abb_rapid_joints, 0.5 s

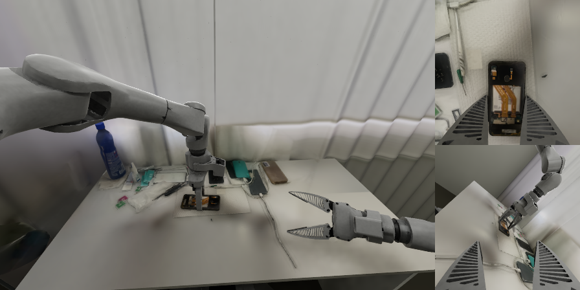R joints -36 -87 -84 -79 -1 73 -11, 250 -225 109, 41 89 -21, 71 -16 69, 109. L joints -28 19 120 -84 -44 49 -49, 386 79 19, 0 1 -100, -100 7 0, 71. Base. Camera -114 22 588, 85 -2 -52, -2 -100 0
T_ROB_R: MoveAbsJ [-36.2,-86.9,-83.8,-78.5,-0.5,73.1,-10.6], vmax, fine, tool0;
T_ROB_R: g_MoveTo 108.5;
T_ROB_L: MoveAbsJ [-28.2,19.0,120.2,-83.6,-44.0,48.6,-49.4], vmax, fine, tool0;
T_ROB_L: g_MoveTo 70.9;
Set_base [0.0,0.0,0.0];

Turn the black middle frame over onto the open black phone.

T_ROB_R: g_MoveTo 109.9;
T_ROB_L: MoveAbsJ [-26.1,20.7,115.7,-83.9,-50.9,59.2,-43.3], vmax, fine, tool0;
T_ROB_L: g_MoveTo 65.8;
Set_base [-0.1,0.1,0.0];
